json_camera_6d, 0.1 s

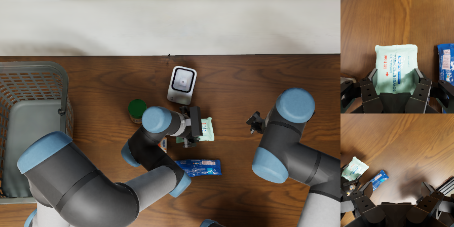R 267 76 1098, 2 33 94, 75 62 -23, 85. L 87 55 1382, 45 14 88, 8 98 -20, 60. Camera 1412, 0 -32 -95
{"right": {"position": [0.267, 0.076, 1.098], "rotation": [0.667, -0.708, 0.233, 0.745, 0.625, -0.234], "gripper": 0.085}, "left": {"position": [0.087, 0.055, 1.382], "rotation": [0.887, -0.162, -0.433, 0.082, 0.977, -0.198], "gripper": 0.060}}

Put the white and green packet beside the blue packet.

{"right": {"position": [0.267, 0.076, 1.098], "rotation": [0.667, -0.708, 0.233, 0.745, 0.625, -0.234], "gripper": 0.085}, "left": {"position": [0.099, 0.072, 1.428], "rotation": [0.886, -0.172, -0.431, 0.091, 0.975, -0.202], "gripper": 0.047}}
